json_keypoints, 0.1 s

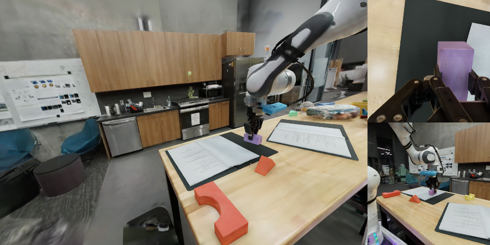R 461 -105 71, 0 2 -100, 1 100 2, 31. Camera 152 499 369, 81 -51 -30, -56 -82 -10
{"arm": {"points": [460.9, -107.7, 190.9, 460.4, -130.6, 70.3, 460.9, -79.3, 71.5]}}

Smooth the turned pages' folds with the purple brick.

{"arm": {"points": [450.6, -68.6, 199.0, 449.7, -78.3, 78.9, 450.9, -58.2, 79.0]}}
